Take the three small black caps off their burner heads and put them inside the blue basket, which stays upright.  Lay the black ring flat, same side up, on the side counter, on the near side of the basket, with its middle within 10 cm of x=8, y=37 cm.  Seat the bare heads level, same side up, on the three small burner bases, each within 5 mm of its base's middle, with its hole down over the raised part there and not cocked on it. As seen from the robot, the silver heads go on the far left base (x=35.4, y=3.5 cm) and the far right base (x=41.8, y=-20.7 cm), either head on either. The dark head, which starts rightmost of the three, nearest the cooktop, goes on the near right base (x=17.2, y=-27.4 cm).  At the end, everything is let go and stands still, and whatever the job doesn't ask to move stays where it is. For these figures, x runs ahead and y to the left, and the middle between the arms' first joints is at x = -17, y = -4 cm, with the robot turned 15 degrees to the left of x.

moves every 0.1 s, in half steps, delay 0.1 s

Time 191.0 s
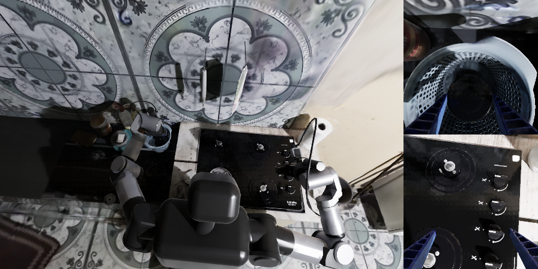C559 R610757358495582557600500508103e622723263 L433794424501595532600500498066e418727341

L493564495499498502514
L499544494497498500506
L500520500
L501510498
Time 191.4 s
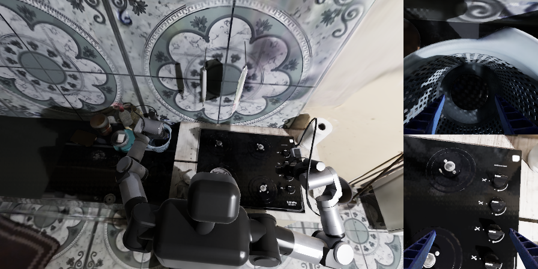C559 R610757358495582557600500508103e622723263 L433805424500595531600500500073e422730341

hold
L500504497
L500504497
L501504498
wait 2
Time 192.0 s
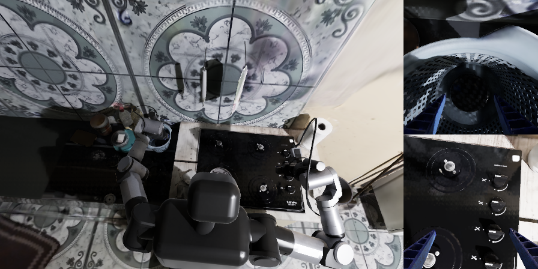C559 R610757358495582557600500508103e622723263 L433805424500595530600500500072e422730342

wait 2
L500480493
L499460487
L498424479503502500500
L500402468506502499500
